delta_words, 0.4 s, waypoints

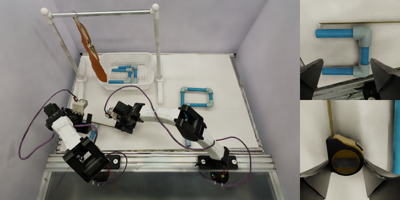R -120 943 355, -39 92 10, 26 1 97, 54. L -363 876 335, 14 87 47, 97 -2 -25, 86. Camera 967, 0 87 49, 100 0 0

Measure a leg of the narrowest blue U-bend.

R left 5 up 1 away 1 tipaway 1 cw 1 tipleft 2 close 24 L close 1
